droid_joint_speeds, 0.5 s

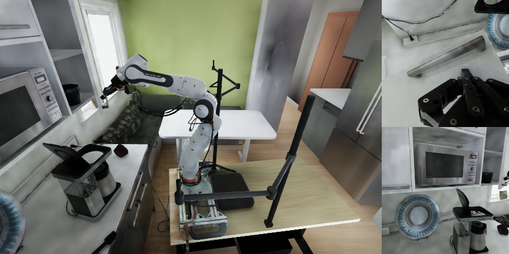R joints -10 -30 -15 -114 20 129 -18, 507 -194 581, 77 6 -64, 14 96 26, 1. Camera 79 891 976, -8 -86 -50, -100 9 0

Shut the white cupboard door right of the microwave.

[0.01, 0.30, 0.09, 0.24, -0.03, 0.12, 0.17, 0.98]
